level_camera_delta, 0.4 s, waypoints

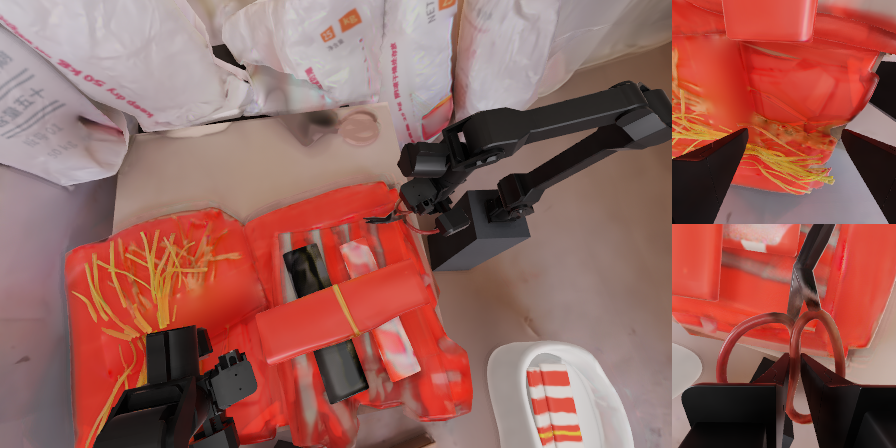R 179 643 277, -21 97 -10, -44 -1 90, 8. L -217 595 -71, -14 99 9, 37 14 -92, 86. Camera 1184, -1 94 35, 100 1 0

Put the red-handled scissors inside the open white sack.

R607495368499453500492 L500500500500500500500
